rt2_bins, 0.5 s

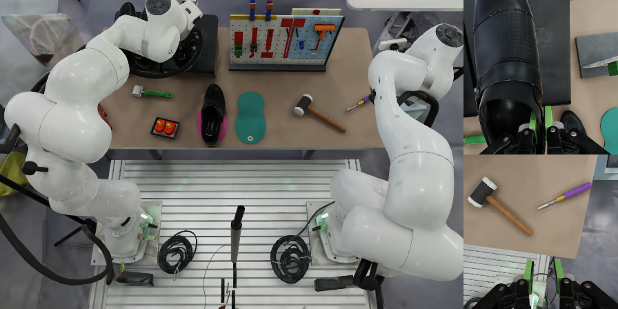R 332 -475 252, 17 3 -99, 17 -99 0, 25. L 580 157 198, 37 -14 -92, -8 -99 12, 6. Camera -262 12 1175, 39 0 -92, 0 -100 0

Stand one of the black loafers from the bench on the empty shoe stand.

0 128 128 128 128 128 128 179 150 143 126 128 125 127 255
